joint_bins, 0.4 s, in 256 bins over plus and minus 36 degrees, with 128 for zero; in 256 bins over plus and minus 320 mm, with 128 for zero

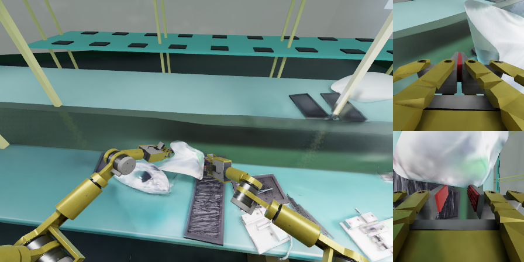R joints -78 96 -143 82 -21 -46 143, 625 -49 134, 71 40 -59, 64 0 77, 38. L joints -111 -92 123 -79 -16 43 9, 693 132 151, 63 -51 -58, -64 -77 -1, 0. Torso joints 348. Base. Camera 59 1 838, 76 0 -65, 0 -100 0

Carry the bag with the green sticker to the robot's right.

128 128 128 128 128 128 128 120 128 128 128 128 128 128 128 0 128 124 122 120
